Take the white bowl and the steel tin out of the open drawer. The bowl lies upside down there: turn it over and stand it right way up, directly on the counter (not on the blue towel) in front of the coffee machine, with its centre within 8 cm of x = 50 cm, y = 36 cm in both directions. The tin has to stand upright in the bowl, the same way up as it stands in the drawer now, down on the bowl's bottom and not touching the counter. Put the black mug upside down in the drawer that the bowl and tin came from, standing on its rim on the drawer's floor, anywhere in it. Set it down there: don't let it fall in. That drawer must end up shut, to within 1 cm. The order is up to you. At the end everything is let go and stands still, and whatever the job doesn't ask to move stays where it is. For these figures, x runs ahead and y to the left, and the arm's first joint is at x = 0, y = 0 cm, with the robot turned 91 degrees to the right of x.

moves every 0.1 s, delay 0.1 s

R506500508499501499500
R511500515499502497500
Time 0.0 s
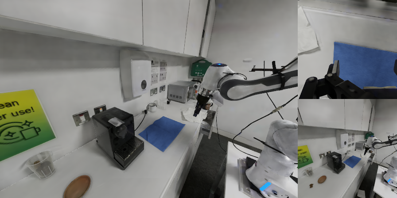C521 R581583405493596526448519417088e685504324

R522501528497503495500
R530500539496504492500
R541499553494505490500
R547499562493506489500
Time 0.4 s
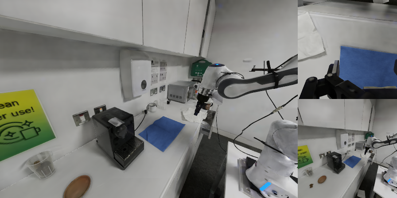C521 R588584413499597523445518419088e683503326

R552499569492506489500
R555499572491506489500
R556499573490505490500
R557499573490505491500
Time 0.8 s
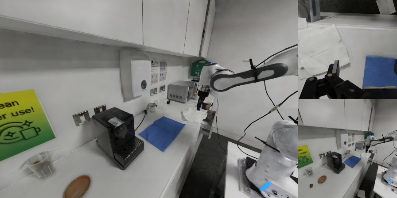C521 R603584433508598515440517422088e677501334

R557499573490504492500
R558499573490504493500
R559498572491503494500
R560498572492502495500
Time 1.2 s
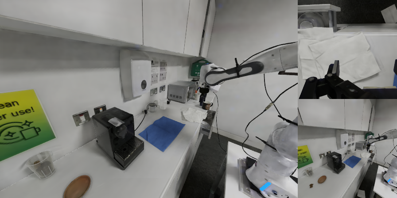C521 R621585453514599506437514424088e669500345

R560498570493502497500
R560498569493502499500
R559498567494501501500
R560497567494500502500
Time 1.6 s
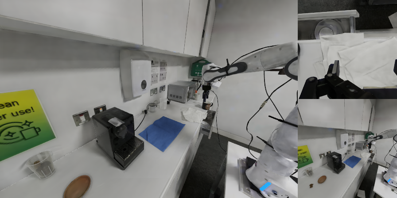C521 R640585473516599501435512425088e663501358

R560497567496500503500
R560497567497499503500
R561498567499498504500
R561498566500497504500
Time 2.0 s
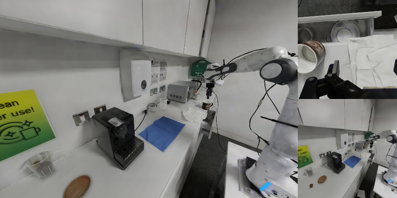C521 R658584492513599500434509425088e660505372

R559499563501497505500
R557498560502496505500
R550498554503496505500
R544498549504495505500
